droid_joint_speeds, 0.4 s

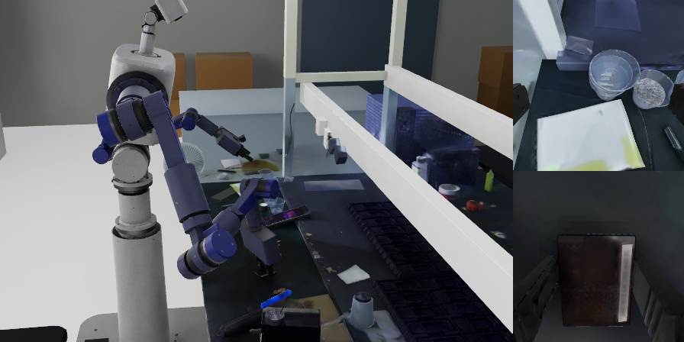R joints -59 51 42 -120 34 90 33, 350 -272 4, 22 9 -97, 38 -93 0, 40. L joints 95 88 -75 -129 14 61 -15, 378 424 130, 78 -1 -62, 0 -100 2, 82. Camera 122 -1766 869, 12 93 -34, 99 -13 0

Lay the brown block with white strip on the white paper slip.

[0.09, 0.23, 0.39, 0.40, -0.09, 0.07, -0.47, 0.59, 0.00, 0.00, 0.00, 0.00, 0.00, 0.00, 0.00, 0.01]
